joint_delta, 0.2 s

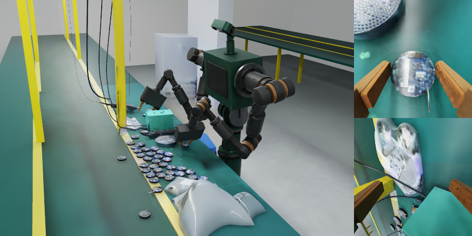R joints 120 -115 90 132 -29 -119 -108, 353 -428 82, 55 0 -83, -83 2 -55, 72. L joints -83 -119 152 -123 8 113 38, 252 -2 31, 0 -55 -83, -100 1 0, 45. Camera 921 1670 832, -33 -88 -34, -94 35 0

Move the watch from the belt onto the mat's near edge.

R501502503502503498498499 L504501499501502493500496
